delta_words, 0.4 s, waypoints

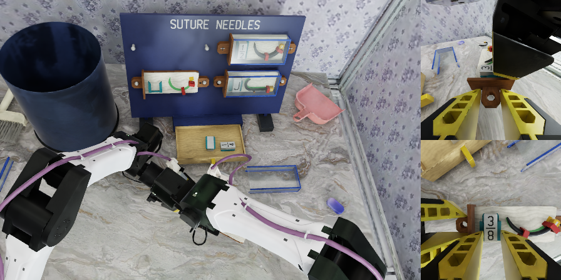R 72 766 258, 17 94 31, 90 -2 -44, 25. L 31 786 294, 85 32 -42, -44 0 -90, 28. Camera 841, 9 85 51, 99 -11 0

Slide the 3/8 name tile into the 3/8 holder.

R right 8 up 44 away 4 tipaway 1 cw 1 tipright 1 close 1 L near 1 tipaway 0 close 14
